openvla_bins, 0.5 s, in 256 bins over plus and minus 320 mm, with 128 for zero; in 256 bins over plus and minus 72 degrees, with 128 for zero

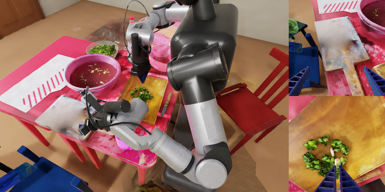R -11 -84 981, -1 66 75, 79 -45 41, 8. L -230 87 706, -68 2 73, 58 -58 57, 103. Camera 793, 1 -66 -75

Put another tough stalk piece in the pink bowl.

129 126 127 128 128 128 13 128 128 128 128 128 128 255
